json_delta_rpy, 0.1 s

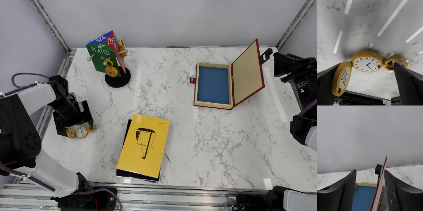R 417 -328 283, 96 13 26, 21 -93 -29, 47. L 250 398 18, -2 5 -100, 48 -88 -5, 87. Camera -3 24 704, 48 7 -87, 5 -100 -5

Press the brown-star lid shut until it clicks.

{"right": {"grip": 0.52}, "left": {"position": {"x": -0.7, "y": 1.1, "z": -0.9}, "rotation": {"roll": 1.7, "pitch": 1.5, "yaw": -2.3}, "grip": 1.00}}
